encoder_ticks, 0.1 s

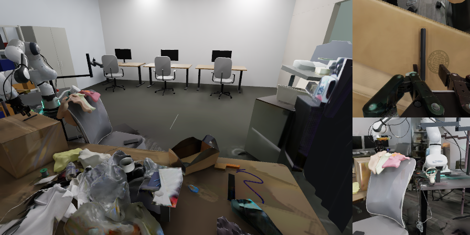R joints -18 22 -4 -105 9 111 20, 536 -176 323, -22 24 -95, 72 69 0, 39. Camera 2252 -27 867, -73 55 -41, 60 80 0
1849,2298,1999,858,2156,3313,2272,39

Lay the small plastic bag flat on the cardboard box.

1848,2297,1998,868,2153,3285,2278,39
